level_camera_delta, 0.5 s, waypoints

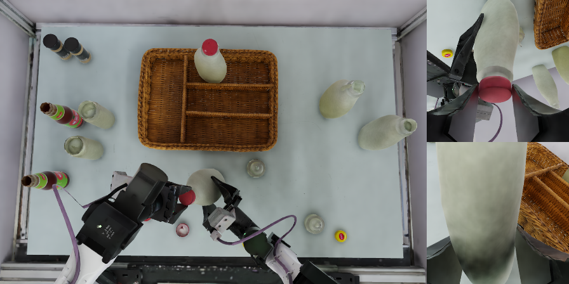R -17 917 -25, -73 4 68, 64 -32 70, 51. L -72 785 -44, 30 94 17, 23 -24 94, 37. Camera 1008, 0 99 11, 100 0 0

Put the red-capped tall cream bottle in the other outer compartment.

R498486501505500505480 L503505503527585516496
